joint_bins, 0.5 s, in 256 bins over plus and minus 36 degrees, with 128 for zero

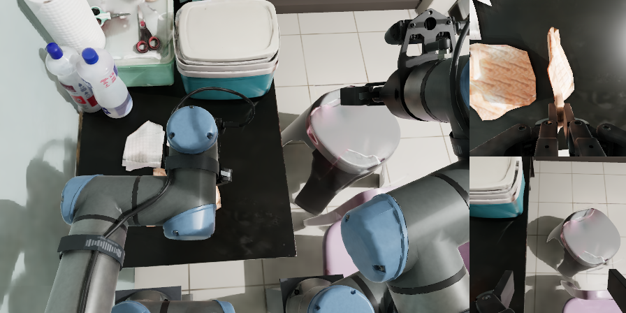R joints -71 -53 -112 -77 81 14, 370 -260 416, 48 0 -88, 3 -100 2, 88. L joints -94 -68 -132 -70 90 3, 298 50 158, 0 0 -100, -13 -99 0, 8. Camera 78 14 972, 32 -5 -94, -7 -100 3

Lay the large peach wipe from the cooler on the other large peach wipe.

128 128 128 128 128 128 255 211 110 91 182 128 211 1
